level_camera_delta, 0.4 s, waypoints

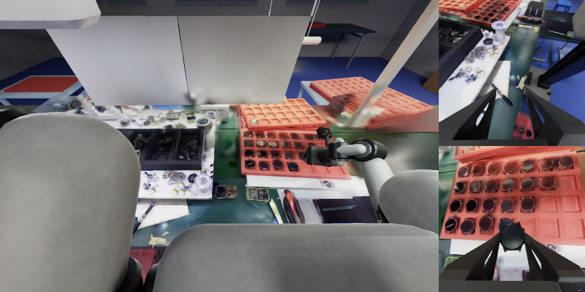R 379 507 416, -7 82 56, 99 12 -4, 45. L -303 465 163, 74 61 27, 35 -2 -94, 55. Base. Camera 635, 0 72 69, 100 0 0

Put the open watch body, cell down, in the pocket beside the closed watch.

R540535514496503487490 L500500500500500500501 B500500501
